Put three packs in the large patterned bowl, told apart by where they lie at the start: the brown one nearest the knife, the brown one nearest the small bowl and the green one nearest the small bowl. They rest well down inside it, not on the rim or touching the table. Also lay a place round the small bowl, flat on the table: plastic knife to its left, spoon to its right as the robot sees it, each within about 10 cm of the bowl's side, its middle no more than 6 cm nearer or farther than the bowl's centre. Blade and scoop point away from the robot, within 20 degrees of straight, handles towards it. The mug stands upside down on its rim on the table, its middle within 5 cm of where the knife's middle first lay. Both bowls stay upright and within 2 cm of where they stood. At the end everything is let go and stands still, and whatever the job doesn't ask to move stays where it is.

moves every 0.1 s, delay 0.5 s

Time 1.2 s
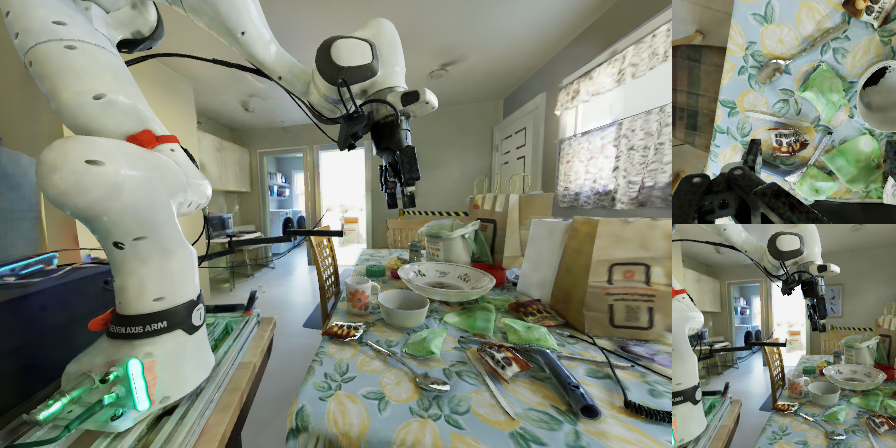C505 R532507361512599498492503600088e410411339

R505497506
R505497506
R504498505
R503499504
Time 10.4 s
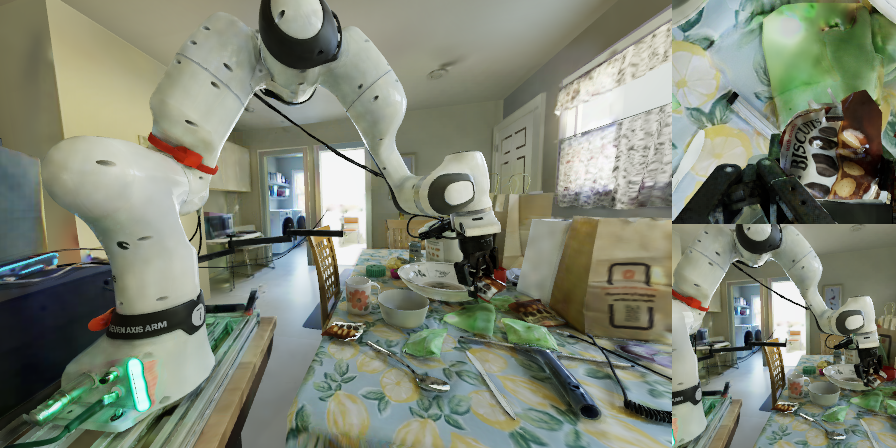C505 R590560389521597510587476544061e482436353

R536493579504495489490
R537493580503495489490
R538494580503495488490
R537503573503496489490
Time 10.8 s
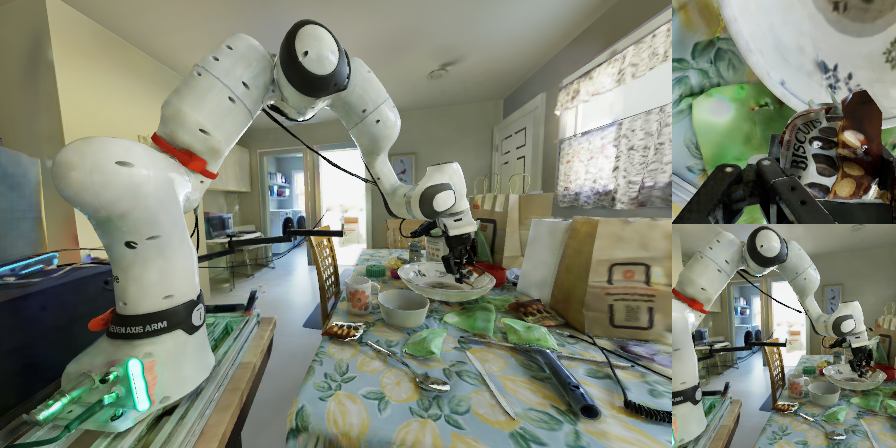C505 R596560414530594518581465547061e485443362

R536513567503496490490
R531529546502498493490
R527540528501499495490
R524539513500500496490
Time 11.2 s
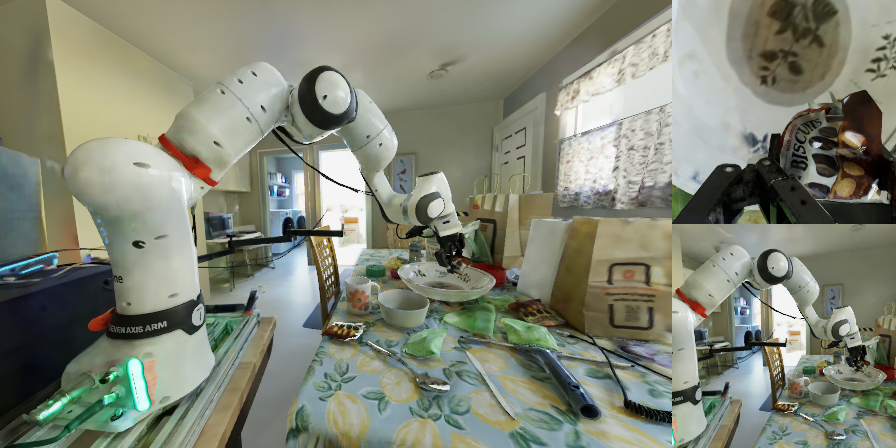C505 R603559440538589525575455549061e488453372

R521533505500501497490
R518522502500501497490
R516513501
R514502501
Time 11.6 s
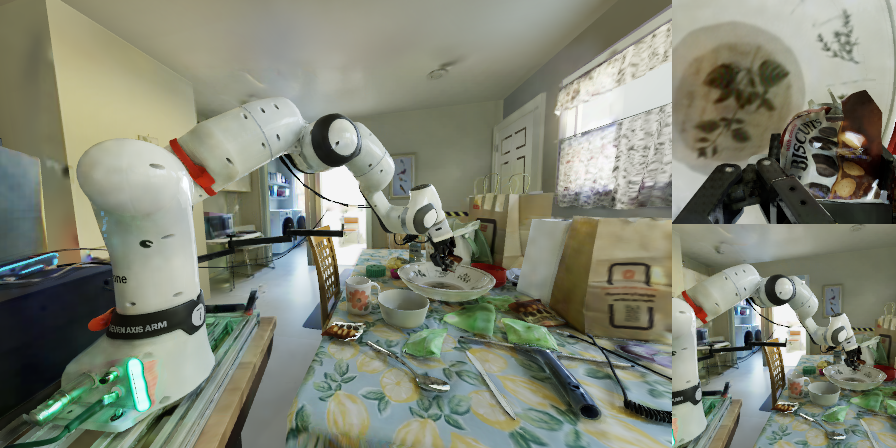C505 R607566459543585530569448550061e490469381

R512494500
R509494498499500499527
R507494497498500500527
R507494496498500500527
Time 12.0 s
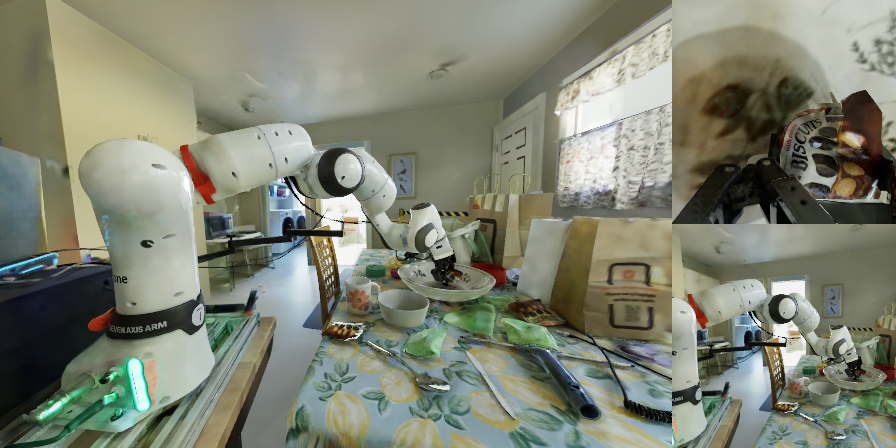C505 R609579462544585530569447550061e492483383

R506495495498501500520
R505495495498501501510
R503496496
R501496498
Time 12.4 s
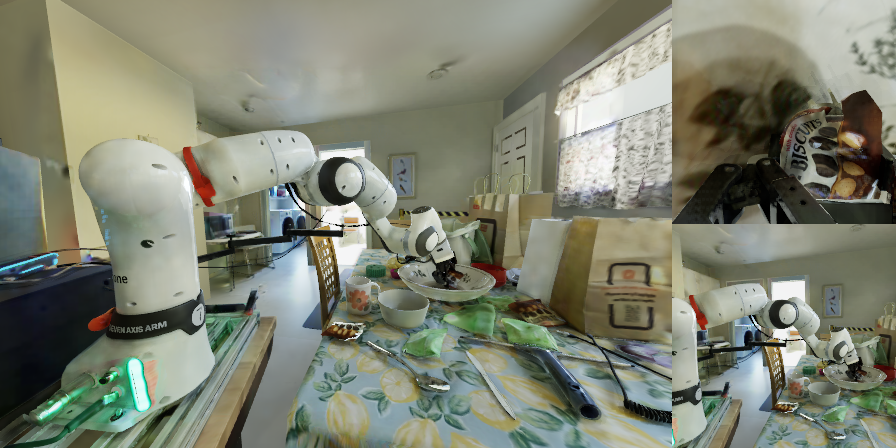C505 R611581463545584531568445549065e492488383

R501497498
R500499498
hold
hold
